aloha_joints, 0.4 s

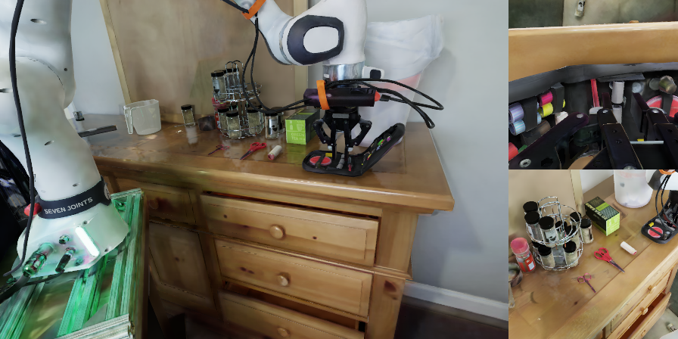R joints -2 23 -4 -115 0 139 -50, 602 -61 45, 0 -1 -100, -71 71 -1, 24. Camera 219 -593 335, 25 86 -44, 94 -33 -10
[-0.034, 0.401, -0.065, -2.015, 0.006, 2.430, -0.875, 0.28]

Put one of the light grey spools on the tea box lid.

[-0.036, 0.428, -0.062, -2.022, 0.015, 2.464, -0.873, 0.27]
